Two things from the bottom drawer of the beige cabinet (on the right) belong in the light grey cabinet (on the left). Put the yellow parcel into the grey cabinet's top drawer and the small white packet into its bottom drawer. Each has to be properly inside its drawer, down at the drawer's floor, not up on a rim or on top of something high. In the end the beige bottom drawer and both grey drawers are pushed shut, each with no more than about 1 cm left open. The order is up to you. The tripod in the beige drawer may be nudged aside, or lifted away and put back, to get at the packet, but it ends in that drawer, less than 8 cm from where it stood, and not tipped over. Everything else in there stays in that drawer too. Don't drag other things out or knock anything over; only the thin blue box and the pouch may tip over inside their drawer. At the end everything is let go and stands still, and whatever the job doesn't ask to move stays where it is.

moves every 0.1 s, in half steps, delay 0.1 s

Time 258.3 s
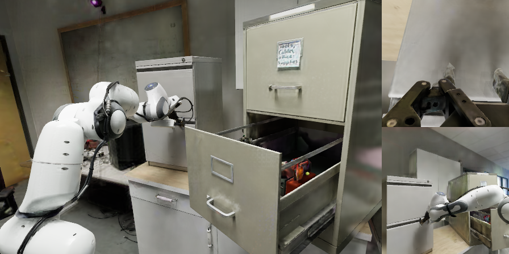C515 R478583559527575560409500542056e424534409

R508494524503494497500
R508494524501492496500
R508494524501492496500
R508494524501492496500
R508494524501494496500
R508494524501494496500
R508494524501494496500
R508494524501494496500
R495496496501492496484
R484498468501492496484
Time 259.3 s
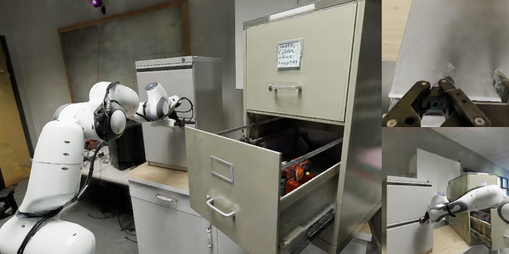C515 R478583559527575560409499542055e424534409

R470498442501492496486
R464498442501492498500
R469490416496490500500
R476480397490488503500
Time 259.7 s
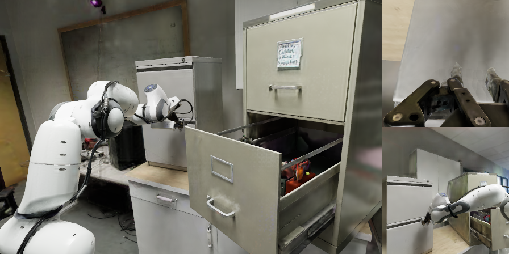C515 R478584556527574561409499541040e423531405

R483474380489486507500
R483478398489488507500
R488478395486486508500
R492476397484484509500
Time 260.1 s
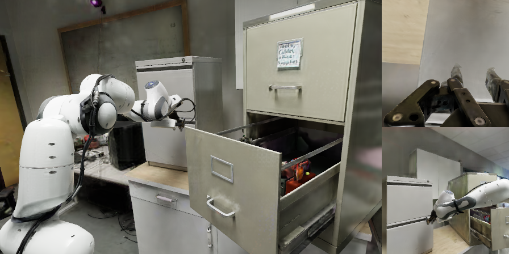C515 R479580545525576560408499539040e422526397

R498472390481482510500
R496476409484484509500
R497472409484484509500
R497472409483482511500
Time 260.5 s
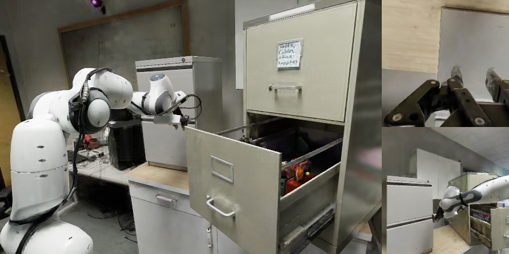C515 R484576534520580556406499535040e421523390

R504468403481482512500
R501470422486484510500
R505464423486484510500
R508462422486484510500
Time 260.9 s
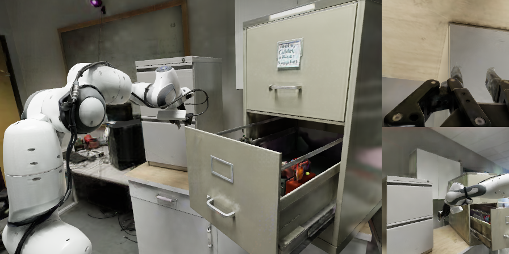C515 R488573523515585550405498531040e421522386

R512458415485484512500
R506462432488486508500
R507460430488484508500
R506460427488484510500
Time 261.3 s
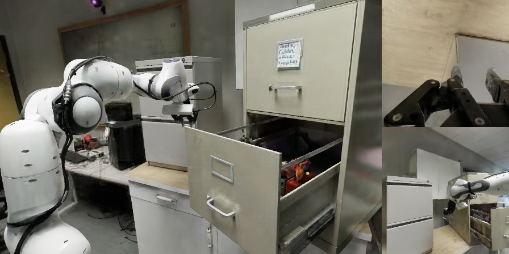C515 R493569514512588545404498529040e421521383

R511458419487484512500
R505462434490486509500
R508460433490486509500
R505460429490484509500
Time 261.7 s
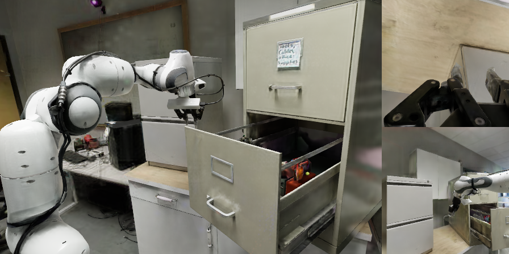C515 R499564503508592539403498526040e422521381

R510458421488484510500
R505462436492484510500
R507462436492484510500
R508462433492484510500
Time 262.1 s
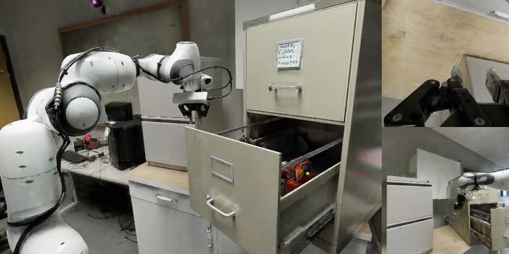C515 R504560492506594534403497524040e423521380

R513460426490484509500
R506466443493486508500
R509468441493486508500
R512468438493486508500
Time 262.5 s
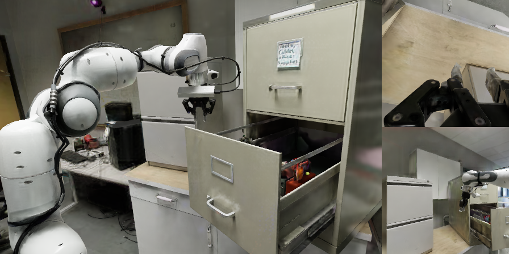C515 R508555481503596529402497521040e425521379

R518468428491484507500
R513472443493486506500
R516472440492486505500
R516472435492486505500
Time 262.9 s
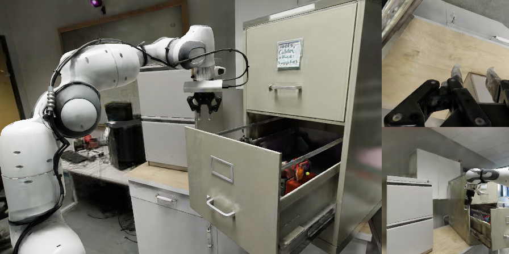C515 R513552471501597525402496519040e426521379

R521472427489484507500
R516476440492486505500
R517478436492486504500
R519478432490484503500
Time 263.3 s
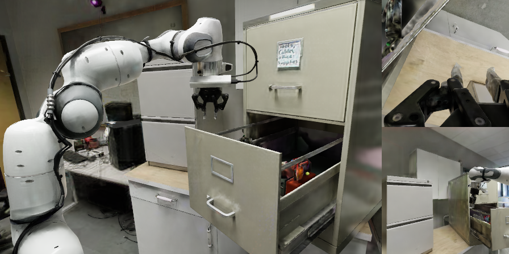C515 R518549461499598521402496517040e429522379

R523478421490484503500
R516480435490486503500
R519486432490486503500
R520490429489486502500
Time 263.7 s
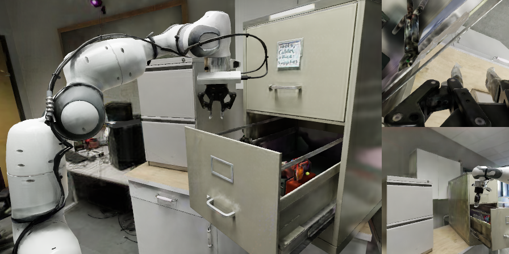C515 R523547451498598518401496514040e431522379

R524492417489484502500
R518492434491486501500
R519498432491486501500
R518506430489486500500
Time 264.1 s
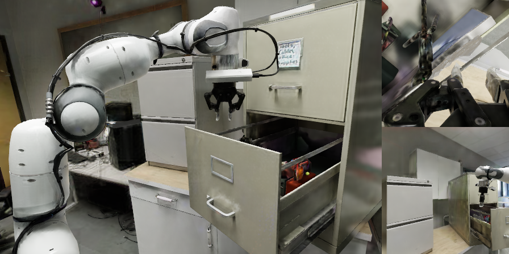C515 R528547440498599513401497512040e433523378

R521514420489484502500
R513512437490486503500
R512526438492486504500
R512538438490486503500
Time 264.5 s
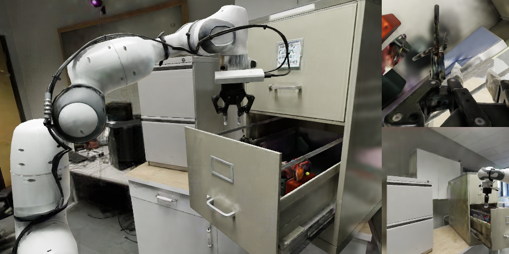C515 R533549431499600509400498510040e435523377

R516550433490486503500
R511540448493486502500
R513550458496486500500
R514558463496486500500
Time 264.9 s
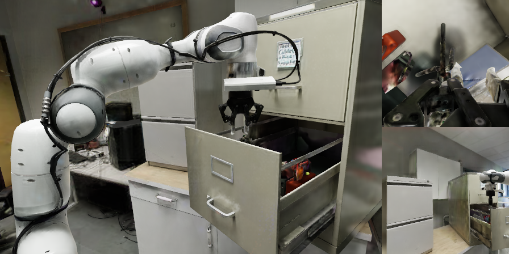C515 R538556421498600503400497507040e435523376

R516572463496488500500
R509558471496488500500
R508564479497488501500
R508568490498490499500
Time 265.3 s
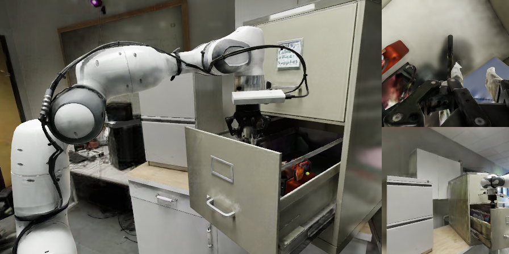C515 R542566417497600500400497505040e436523376

R511580493498490499500
R506564496497490501500
R504564501499490502500
R502556507500490500500
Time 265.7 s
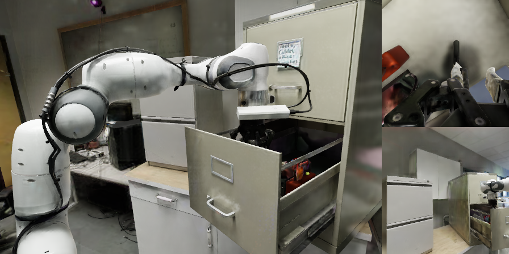C515 R545577416497600498400497504040e436524376

R500552511500492500500
R498544510500492500500
R495538513502492501500
R493530514502492501500
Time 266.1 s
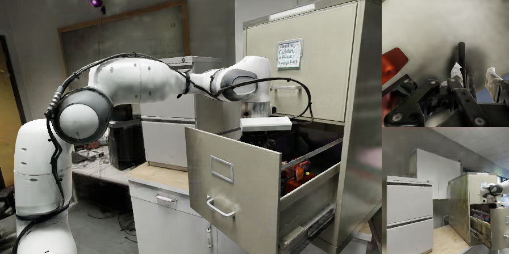C515 R547585416497600497400497504040e437524377

R490524515502492501500
R489518517502492501500
R489516517503492499500
R489514517503492499500
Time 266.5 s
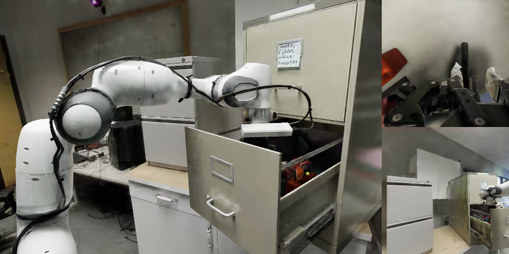C515 R548589417497600496400497504040e438525377

R488516515503492499500
R486512514502494501500
R487508512502494501500
R488502510502494501500
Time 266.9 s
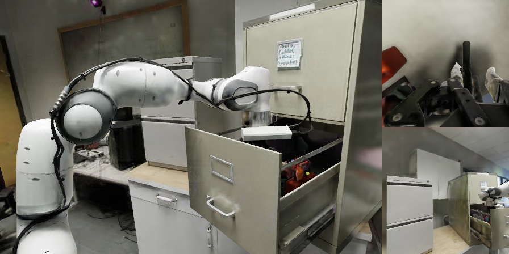C515 R548592418497600496400497503040e438525378

R488498510503494499500
R488498510504494500500
R488498510504494500500
R486498508504494501500
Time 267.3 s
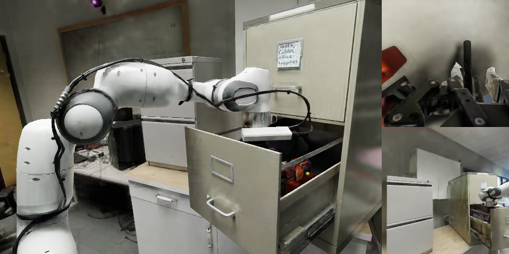C515 R548592419497600496400497503040e438525378

R485496505
R489494502
R492494499
R494496498
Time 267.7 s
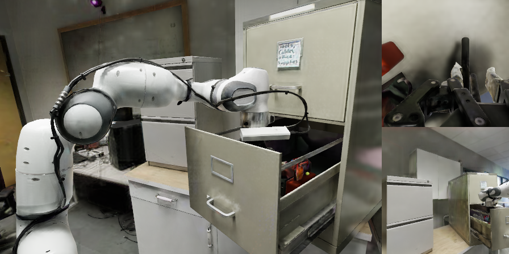C515 R547592420497600497400497500040e438525378

hold
hold
hold
R501502503
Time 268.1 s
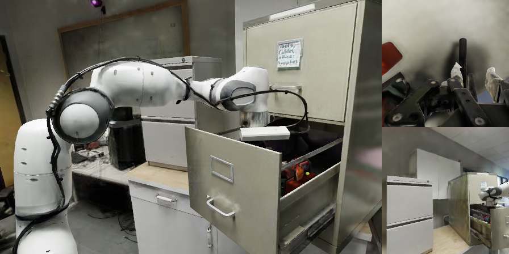C515 R546592419497600498400497500040e437524377

hold
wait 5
R504516506498504499500
R505530508498508499500
R505542510498510499500
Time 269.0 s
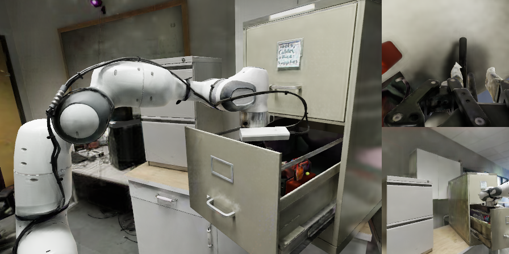C515 R546592419497600498400497500040e437524377

R504548512498512499500
R505538510498512499500
R504532508498510499500
R504526508500508500500
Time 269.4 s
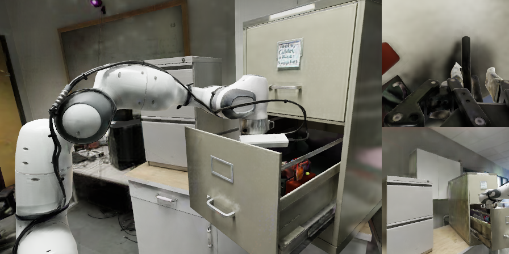C515 R547598421497600498400497502040e437524378

R502518505500508500500
R502518505500508500500
R502520505498506499500
R502520505498506499500
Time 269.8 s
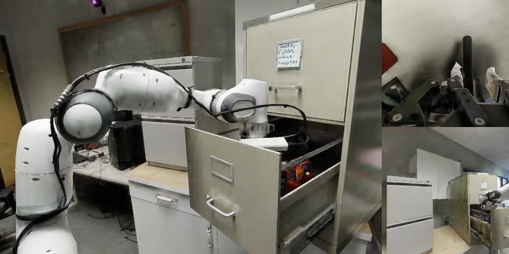C515 R547601421497600498400497503040e437525378

R502522505497506501500
R504522506497506501500
R504520506498506499500
R504516506498506499500
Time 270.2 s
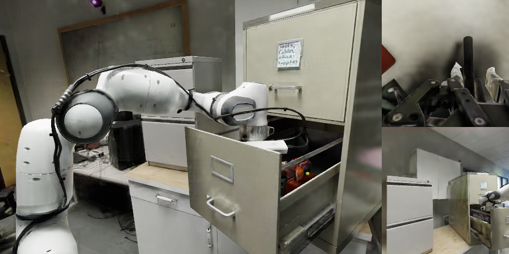C515 R547603421497600498400497503040e438525378

R502510505500506500500
R502506505500506500500
R502504505500506500500
R503504503498506499500
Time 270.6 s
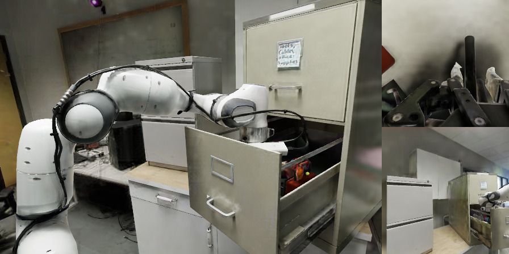C515 R547604421497600498400497504040e438525379

R503504503
R501504503
hold
hold
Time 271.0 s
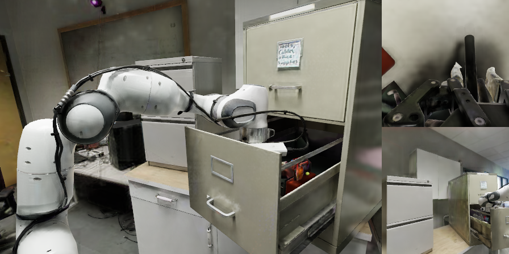C515 R547605422497600498400497506040e438525379

hold
hold
hold
R503498499500500500460
R503498499500500500460
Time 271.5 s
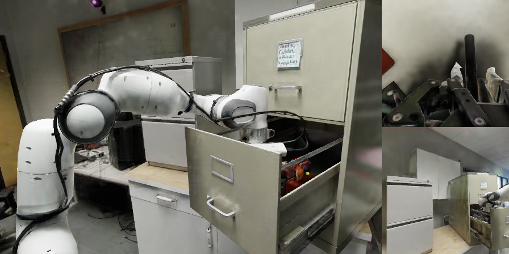C515 R547605422497600498400497506039e438525379

R503498499500500500462
R503498499500500500472
R503498499500500500482
R501498498500500500486
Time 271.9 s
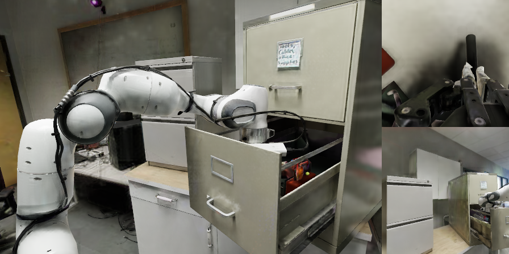C515 R547605422497600498400497506014e438525379

R501498498500500500486
R501498498500500500486
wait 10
R501500498501500503490
R503500499505498504490
R503502497506498507490
R501502498510498508490
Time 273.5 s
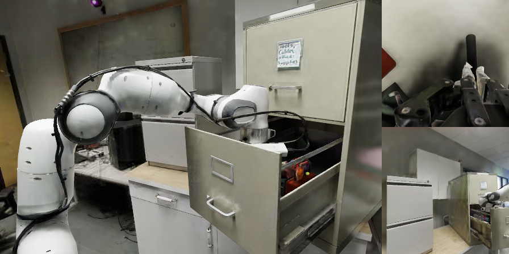C515 R548605421497600498400497507014e439525379

R500504500513498511490
R497506501517496513490
R497506501517496513490
R497506501517496513490
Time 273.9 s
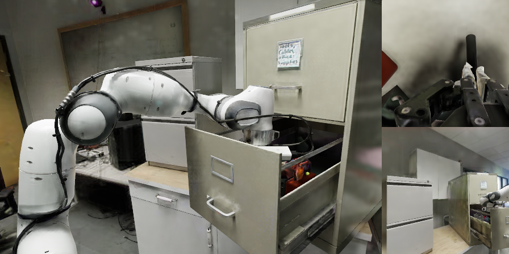C515 R549606420494600502400494508014e440526379

R497506501517496513490
R497506503516494514490
R497506503516494514490
R497506503517494513490
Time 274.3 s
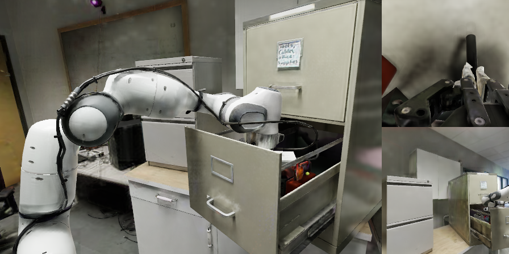C515 R549607419490599508401490507014e442526378

R496506505515496512490
R494506504515496512490
R494506504513496511490
R493506506512496509490
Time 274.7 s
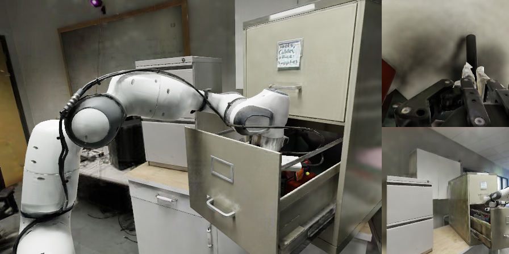C515 R550607419487598513401486507014e444527378

R493506506512496509490
R493504506510496508490
R493504506510494508490
R493502508508494507490
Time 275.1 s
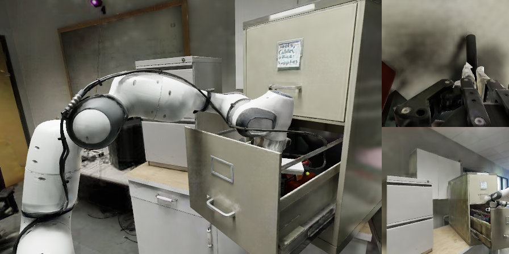C515 R550608418485598516402484506014e445528378

R491502507506496507490
R491502507506496507490
R490502509506496507490
R493502506505496504490
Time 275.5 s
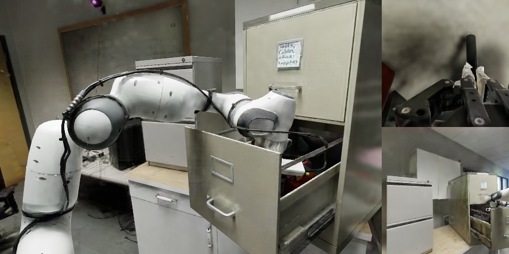C515 R550608419484597517402482506014e445528378

R497500503
hold
hold
hold
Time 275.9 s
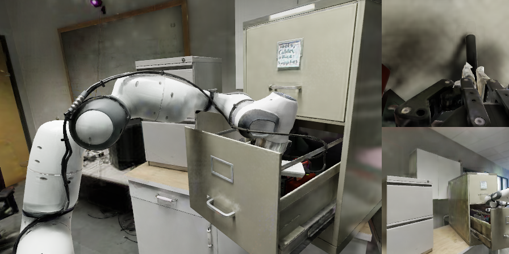C515 R549609419482597519402481504014e446529378

hold
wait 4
R499498504
hold
R499498502500500500522
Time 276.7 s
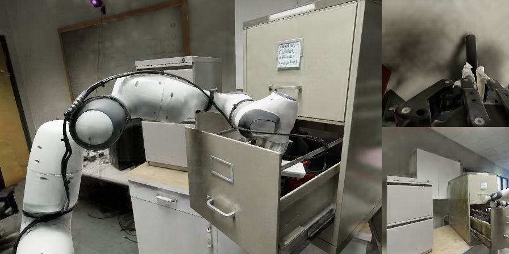C515 R549608419482597519402481504014e446529378

R499498502500500500522
R500498500500500500522
R497504497500500500514
R493508495499500502505
